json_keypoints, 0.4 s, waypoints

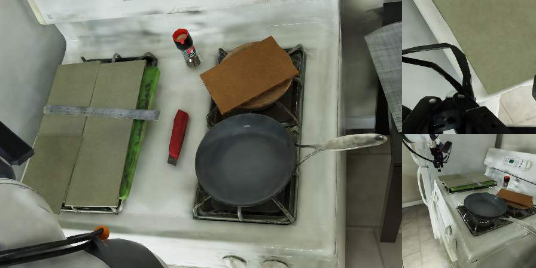R 522 398 131, 22 20 -95, -67 -68 -30, 60. Camera 109 -230 901, 50 22 -84, -5 -96 -28
{"arm": {"points": [495.2, 373.3, 245.4, 548.7, 424.7, 143.0, 495.1, 370.5, 118.9]}}

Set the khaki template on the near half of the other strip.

{"arm": {"points": [499.5, 378.8, 230.2, 565.6, 409.4, 124.4, 484.9, 372.4, 102.8]}}
